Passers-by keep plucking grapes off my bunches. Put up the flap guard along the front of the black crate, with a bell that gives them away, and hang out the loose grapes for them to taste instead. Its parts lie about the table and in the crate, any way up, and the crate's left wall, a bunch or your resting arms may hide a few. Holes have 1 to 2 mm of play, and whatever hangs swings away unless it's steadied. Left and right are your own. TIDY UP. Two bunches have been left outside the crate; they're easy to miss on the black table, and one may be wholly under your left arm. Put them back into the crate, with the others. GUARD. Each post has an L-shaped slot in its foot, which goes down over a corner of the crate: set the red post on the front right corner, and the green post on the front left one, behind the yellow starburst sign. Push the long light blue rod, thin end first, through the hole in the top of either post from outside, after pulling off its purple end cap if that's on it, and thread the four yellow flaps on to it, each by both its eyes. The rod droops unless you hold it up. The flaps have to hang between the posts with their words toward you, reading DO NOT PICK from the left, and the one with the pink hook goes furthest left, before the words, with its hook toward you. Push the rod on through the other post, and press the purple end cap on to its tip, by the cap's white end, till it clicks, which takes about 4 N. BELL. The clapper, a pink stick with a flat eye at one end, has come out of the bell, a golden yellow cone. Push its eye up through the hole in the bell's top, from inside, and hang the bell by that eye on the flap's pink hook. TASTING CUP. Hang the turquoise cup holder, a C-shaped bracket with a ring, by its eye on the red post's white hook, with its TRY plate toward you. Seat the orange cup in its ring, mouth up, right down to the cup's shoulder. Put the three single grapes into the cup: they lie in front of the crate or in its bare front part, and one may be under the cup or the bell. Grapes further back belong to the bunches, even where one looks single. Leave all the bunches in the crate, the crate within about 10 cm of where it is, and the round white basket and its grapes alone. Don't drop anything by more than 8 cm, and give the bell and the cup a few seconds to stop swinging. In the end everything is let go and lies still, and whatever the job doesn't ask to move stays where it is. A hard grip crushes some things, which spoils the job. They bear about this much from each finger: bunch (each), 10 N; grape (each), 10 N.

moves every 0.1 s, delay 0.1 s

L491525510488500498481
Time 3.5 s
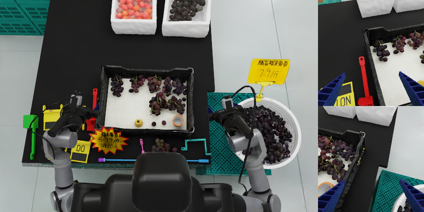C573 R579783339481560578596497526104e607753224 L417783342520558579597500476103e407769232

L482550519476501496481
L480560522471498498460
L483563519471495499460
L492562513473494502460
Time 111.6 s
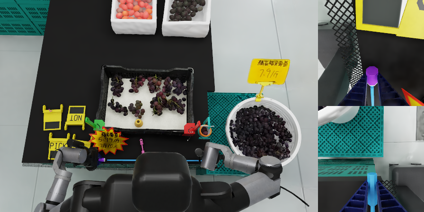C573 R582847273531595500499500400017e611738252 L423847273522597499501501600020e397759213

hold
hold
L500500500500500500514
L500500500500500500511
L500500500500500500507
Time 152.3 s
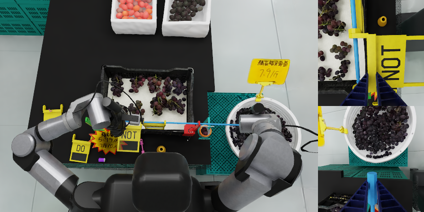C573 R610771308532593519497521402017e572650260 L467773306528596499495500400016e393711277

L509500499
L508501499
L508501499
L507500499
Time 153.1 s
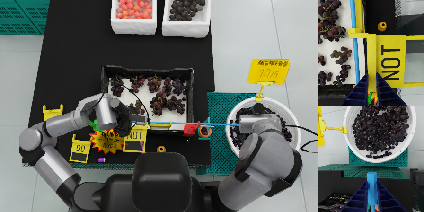C573 R610771308532593519497521402017e572650260 L473772305528596499495500400016e397713281

L504500499
hold
hold
hold
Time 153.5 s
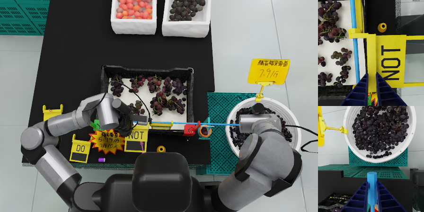C573 R610771308532593519497521402017e572650260 L475772305528596499495500400016e398713282

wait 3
L500503500509500499490
L500506500519500499490
L499505496513501499514
L499502495503501500514
L499500500500500500511
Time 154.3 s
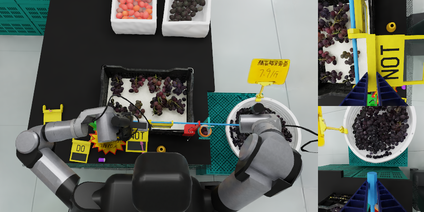C573 R610771308532593519497521402017e572650260 L475774305529595514495516401022e395712279

hold
hold
hold
hold
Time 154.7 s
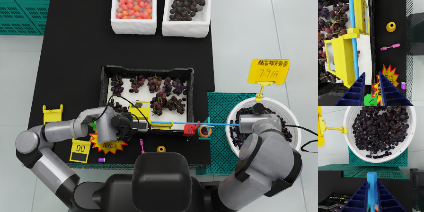C573 R610771308532593519497521402017e572650260 L475774305529595514495516401028e394712278

L494483498
L487466495500499499500
L475470501495490493500
L464483504488482487500
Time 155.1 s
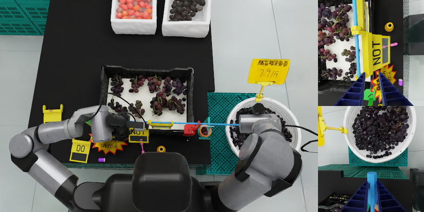C573 R610771308532593519497521402017e572650260 L471766304532594513498514401028e391707274

L452493504484476486500
L448496501484475488500e475479444
L442501494486473492500e485464443
L438504489487471495500
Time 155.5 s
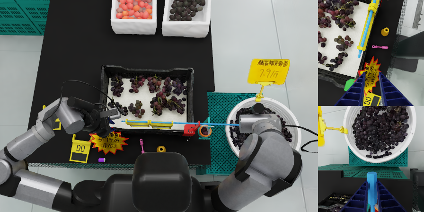C573 R610771308532593519497521402017e572650260 L452762304546589506530490405028e380697253

L439509486488470500500
L441513486489469502500
L449518485489470503500
L455520487490470504500
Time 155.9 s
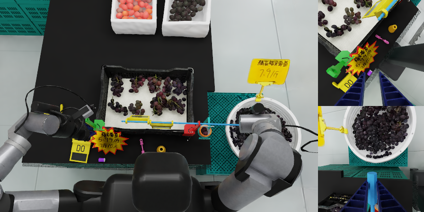C573 R610771308532593519497521402017e572650260 L429765299544589511566476429028e384675236

L467522490491470503500
L474523491490470504500
L481525493490471504500
L485526496490472503500
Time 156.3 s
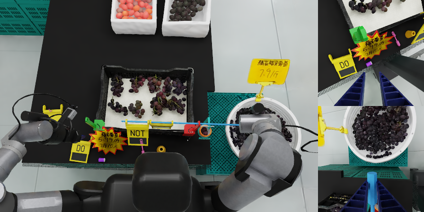C573 R610771308532593519497521402017e572650260 L416774296533593517591473469028e388669235

L490527495489472502500
L492527497489472502500
L494528497489473502500
L494529497489472502500
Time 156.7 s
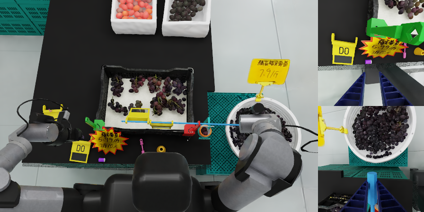C573 R610771308532593519497521402017e572650260 L411784295522597514596476514028e388670242

L493530496489472501500
L491530496488472500500
L488533496489472499500e491526517
L485535496490471499500e493526517
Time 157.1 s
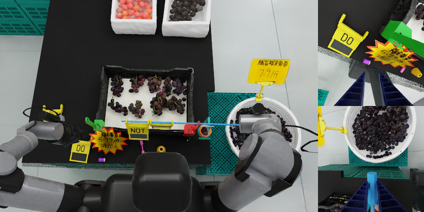C573 R610771308532593519497521402017e572650260 L408796295517598506581483555028e387676251

L481539497491470497500
L478541500492471497500
L473546502493470496500
L472550505494470495500
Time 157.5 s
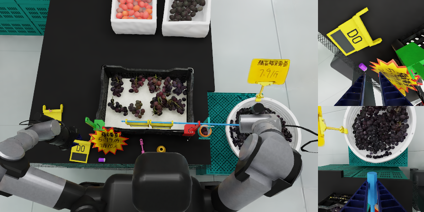C573 R610771308532593519497521402017e572650260 L401812295520598502549488586028e385688259

L470550506495472496500
L473548507495475496500
L483528503497487497500
L492509499499497500500e497511497
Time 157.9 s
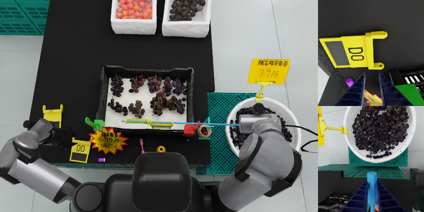C573 R610771308532593519497521402017e572650260 L391830298526596504514492599028e385705266

hold
hold
hold
hold
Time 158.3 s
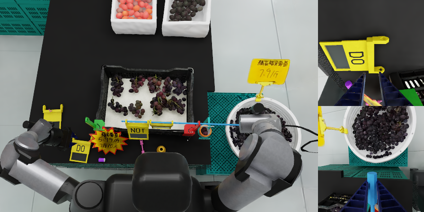C573 R610771308532593519497521402017e572650260 L390831299526596504513492599028e384707265

hold
hold
hold
hold
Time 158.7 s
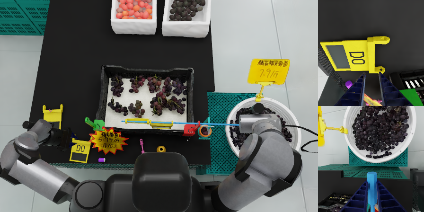C573 R610771308532593519497521402017e572650260 L390831298526597504513492599028e384707265

hold
hold
hold
hold
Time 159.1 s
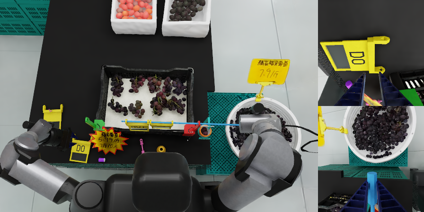C573 R610771308532593519497521402017e572650260 L390831298526597504513492599028e384707265

hold
L503511500
L505519500
L506518499
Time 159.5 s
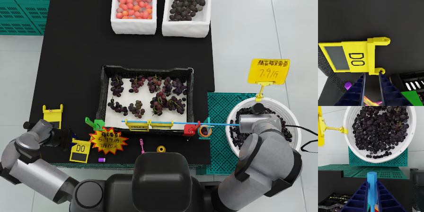C573 R610771308532593519497521402017e572650260 L391834298526596504513492599028e384709266

L503515501
L503513501e498515496
L503511501e497514494
L502507501
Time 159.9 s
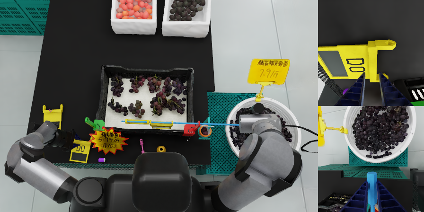C573 R610771308532593519497521402017e572650260 L393840298526597504513492599028e385715266

L502506501
L503506501
L503506501
L502506501
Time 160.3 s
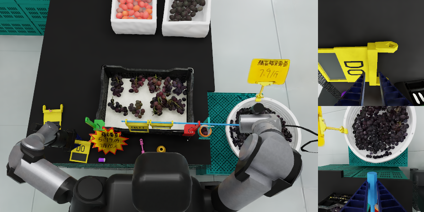C573 R610771308532593519497521402017e572650260 L393842298526597504513492599028e385717266

L502506501
L501505501
L501504501e499506497
L501502501500500499478e498504496
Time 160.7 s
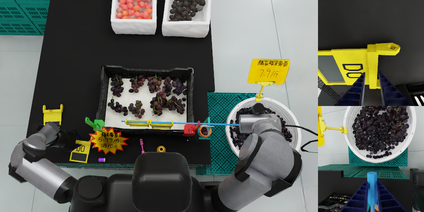C573 R610771308532593519497521402017e572650260 L394844298526597504513492599028e385719266

L501500500500500499478
L501501500500500500488
L501501499500500500491
L501501499500500500491
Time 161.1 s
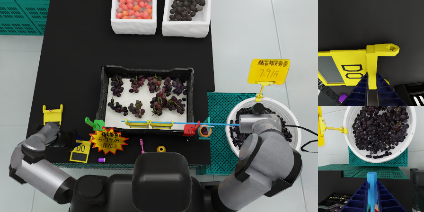C573 R610771308532593519497521402017e572650260 L394844299526596505512492599016e385720265

L501501499500500500491
hold
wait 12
L501487497
L501473494
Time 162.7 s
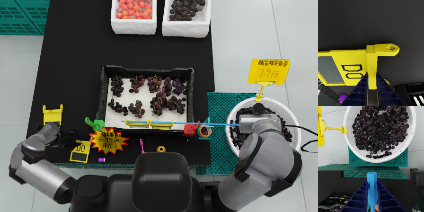C573 R610771308532593519497521402017e572650260 L394844298526596504512492599016e384718264

L487457496503498500490
L476449495505497500490
L485443489503496499490
L504440485501496496490
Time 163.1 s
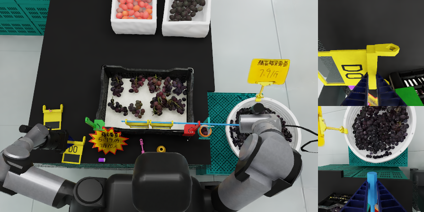C573 R610771308532593519497521402017e572650260 L387826295525596509509489599016e380704256

L529444486496499493490
L543449487491502492490
L555453496491504492490
L556457500492504493490
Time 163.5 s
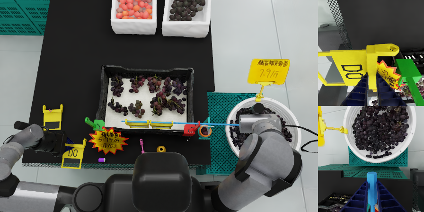C573 R610771308532593519497521402017e572650260 L398804288533594500506498600016e377693243

L561463502497504496490
L563469503502502499490
L564469508504501501490
L561467514504500504490
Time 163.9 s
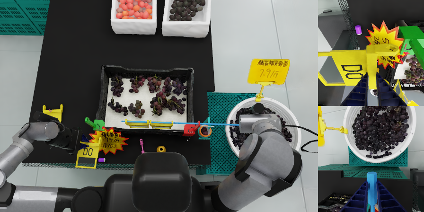C573 R610771308532593519497521402017e572650260 L422790289536593496507502600016e378690241

L548464530503500505490
L536463540501501505490
L519471540500499504490
L509478532500499503490
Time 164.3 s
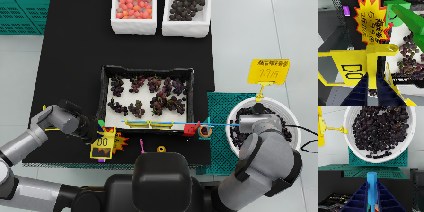C573 R610771308532593519497521402017e572650260 L440777300529596498506501600016e381688251

L502489517
L502495507e504494504
Le502495501
hold
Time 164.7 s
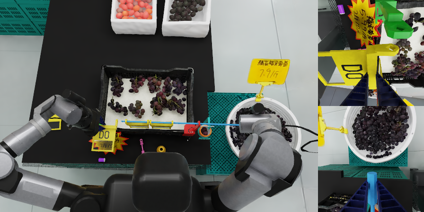C573 R610771308532593519497521402017e572650260 L441773306527596498504501600016e384686256

hold
hold
hold
hold
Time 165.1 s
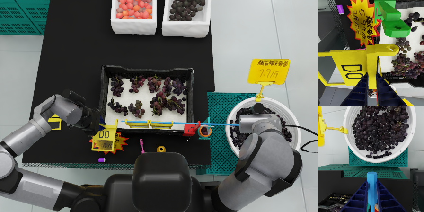C573 R610771308532593519497521402017e572650260 L441773306527596498505501600016e384686256

hold
hold
L505500500
L510501500
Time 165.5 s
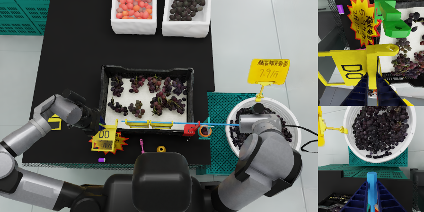C573 R610771308532593519497521402017e572650260 L441773306527596498504501600016e385686257

L514501500
L515500500
L520499500
L524499499
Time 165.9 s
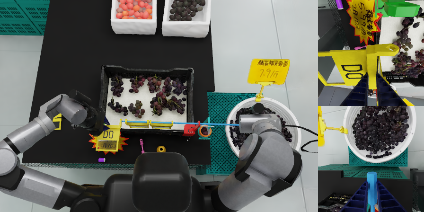C573 R610771308532593519497521402017e572650260 L447773306527596498504501600016e386685260

L532499499
L535499499
L525499499
L524499499
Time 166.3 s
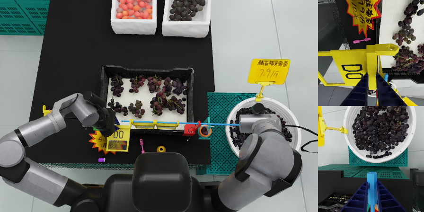C573 R610771308532593519497521402017e572650260 L459773306527596498504501600016e391684266

L528499499
L524498499
L515499499
L514499500
